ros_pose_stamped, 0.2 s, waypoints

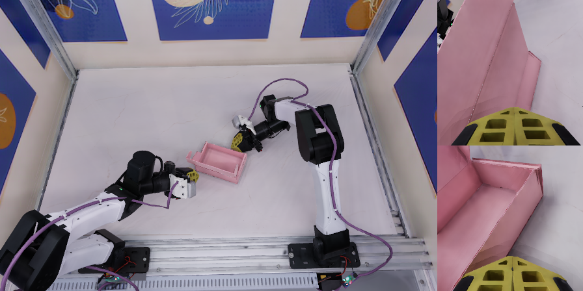R 367 -59 24, -27 85 -45, 95 17 -25, 0. L 217 66 114, 33 -85 -42, -77 1 -64, 0. Camera -178 -5 964, 51 0 -86, -2 -100 -1
right_pose: {position: {x: 0.3666, y: -0.0591, z: 0.0241}, orientation: {x: -0.596, y: -0.607, z: -0.246, w: 0.465}}
right_gripper: {position: 0.0000}
left_pose: {position: {x: 0.2175, y: 0.0663, z: 0.1143}, orientation: {x: 0.463, y: -0.703, z: 0.528, w: 0.110}}
left_gripper: {position: 0.0000}

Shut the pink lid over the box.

right_pose: {position: {x: 0.3669, y: -0.0599, z: 0.0236}, orientation: {x: -0.596, y: -0.607, z: -0.249, w: 0.463}}
left_pose: {position: {x: 0.2491, y: 0.0396, z: 0.1345}, orientation: {x: 0.461, y: -0.703, z: 0.530, w: 0.111}}
